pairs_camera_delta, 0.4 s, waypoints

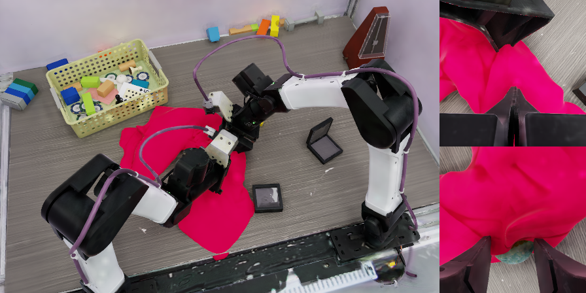R 38 -7 1080, -58 44 68, 13 -78 61, 43. L 14 51 1022, 54 -40 74, 80 50 -32, 0. Camera 943, 0 -53 -84

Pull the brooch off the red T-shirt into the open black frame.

R: position x=+20 y=-13 z=-30 rotation rx=-0.1 ry=+0.0 rz=-0.1 grip=-10 | L: position x=+0 y=+7 z=+2 rotation rx=-1.1 ry=-0.6 rz=+1.0
